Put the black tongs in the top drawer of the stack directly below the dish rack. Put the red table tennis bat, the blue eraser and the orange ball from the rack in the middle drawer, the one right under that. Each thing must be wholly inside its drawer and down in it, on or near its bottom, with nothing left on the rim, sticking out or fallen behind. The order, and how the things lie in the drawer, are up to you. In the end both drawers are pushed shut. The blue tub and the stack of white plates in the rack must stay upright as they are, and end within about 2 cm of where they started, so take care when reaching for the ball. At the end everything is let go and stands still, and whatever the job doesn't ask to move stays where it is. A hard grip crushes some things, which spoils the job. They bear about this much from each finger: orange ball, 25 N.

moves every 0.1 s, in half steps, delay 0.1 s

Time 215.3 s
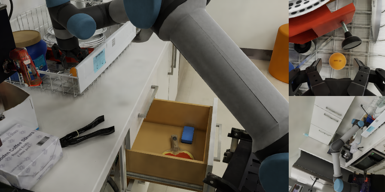C533 R434635505501597525597505477066

R501518503
R501512503
R501508503
R501504503500500500472
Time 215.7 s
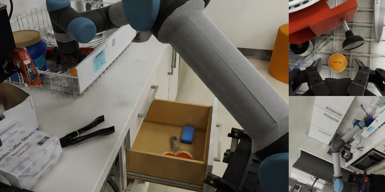C533 R433638506501597525597505477066

R502502501500500500472
R502502501500500500474
R502502501500500500490
hold
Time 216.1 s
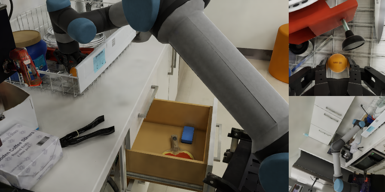C533 R434638506501597525597505477038

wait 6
R499456487
R499410477
R498374467503500507500
R497370466504500512500
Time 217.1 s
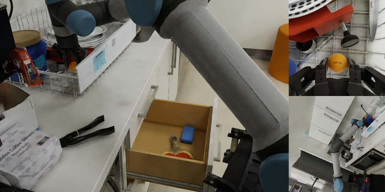C533 R434629504501597525597505477038

R504368469503498517500
R511366474503498517500
R540378491502498511500
R563386507503500507500
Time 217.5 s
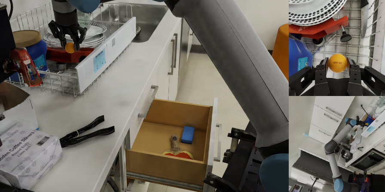C533 R435607499492596526597514478038

R587404525
R595412531
R600422535499500497500
R602420536
